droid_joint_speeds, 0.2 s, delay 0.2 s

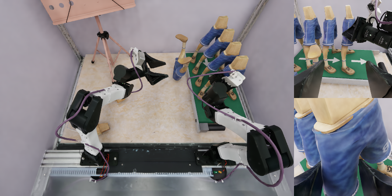R joints 15 72 30 52 56 12, 361 -350 242, 75 -66 9, -59 -73 -34, 57. L joints -28 105 65 72 52 -25, 351 -40 314, 9 -94 32, -99 -10 -1, 69. Camera -117 19 860, 50 3 -87, 0 -100 -4

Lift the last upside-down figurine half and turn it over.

[0.00, 0.01, 0.01, 0.03, 0.02, -0.04, 0.73, -0.01, 0.00, 0.02, -0.11, -0.01, 0.03, 0.26]
